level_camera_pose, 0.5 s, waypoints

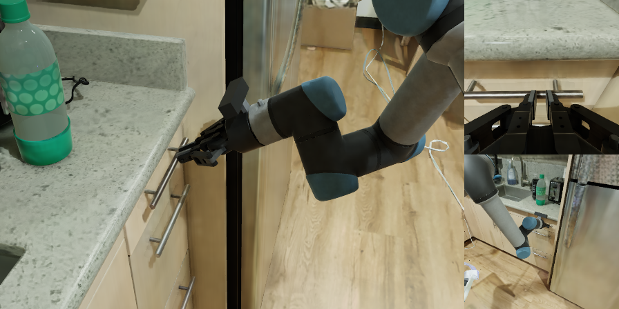R -82 586 786, -83 52 19, 22 0 97, 14. Camera 511, 0 60 80, 100 0 0
R479646446417552519522500597014

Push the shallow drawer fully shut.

R479648445417553519522500597014
